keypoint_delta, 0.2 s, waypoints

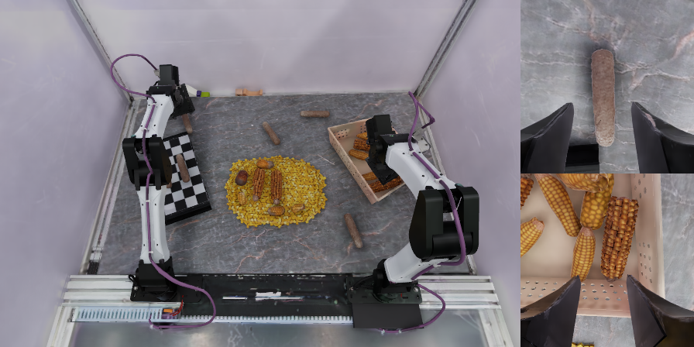R 343 857 479, 49 82 28, 42 6 -91, 44. L -323 898 772, -13 80 58, 94 -8 33, 51. Camera 959, -3 87 49, 100 4 0

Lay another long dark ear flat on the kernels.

R509498500514485512510493502 L500500500504500501496500499
